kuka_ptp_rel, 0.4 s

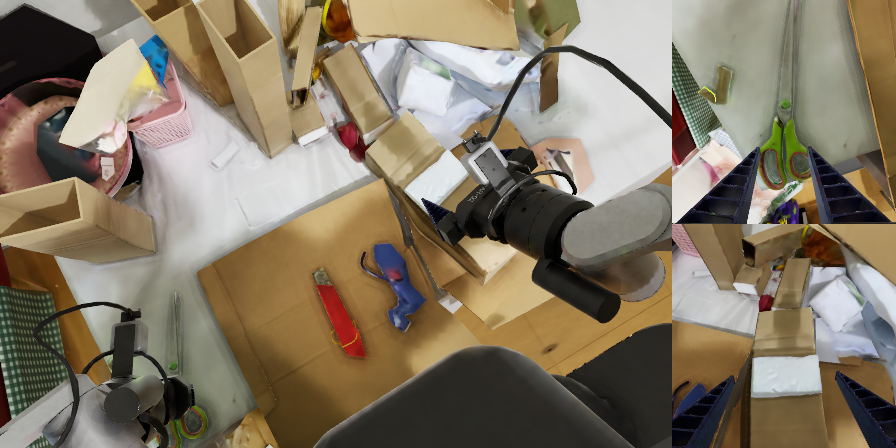R joints -50 -98 98 -145 22 48 19, 307 -282 127, 72 15 -68, 20 -98 0, 103. L joints -72 78 -95 -129 60 56 34, 265 235 61, 12 -6 -99, -39 -92 0, 49. Camera 186 -10 989, 17 -11 -98, -52 -85 0

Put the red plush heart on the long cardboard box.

R: PTP_REL {A1 -16.81, A2 7.35, A3 -3.57, A4 6.71, A5 -40.65, A6 -1.44, A7 -20.77}
R: GRIP(73.7)
L: GRIP(50.2)
